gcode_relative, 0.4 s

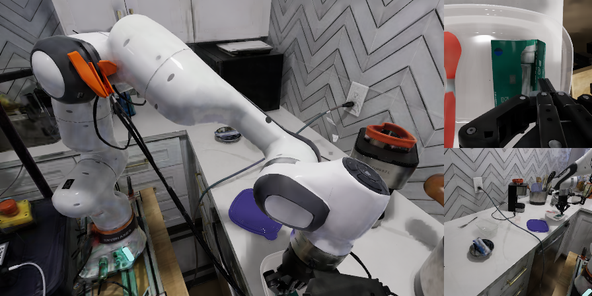R 319 -427 53, -21 5 -98, -95 21 22, 2. Camera 120 -563 592, 35 74 -57, 90 -44 -2

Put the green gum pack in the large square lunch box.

G91 G1 X0.1 Y0.2 Z0.3 A0.0 B0.0 C0.0 S16.8
